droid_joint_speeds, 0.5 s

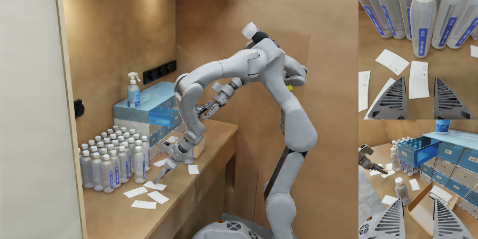R joints -117 -5 44 -151 11 -29 52, 260 -302 262, 67 36 -65, 48 -88 0, 77. L joints -35 34 156 -113 -111 -29 40, 456 132 51, 54 -17 -83, -30 -95 0, 75. Camera 124 1776 991, 13 -93 -34, -99 -14 0

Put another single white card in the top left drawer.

[0.00, 0.00, 0.00, 0.00, 0.00, 0.00, 0.00, 0.36, 0.17, -0.10, -0.11, 0.31, -0.09, 0.06, -0.13, 0.47]
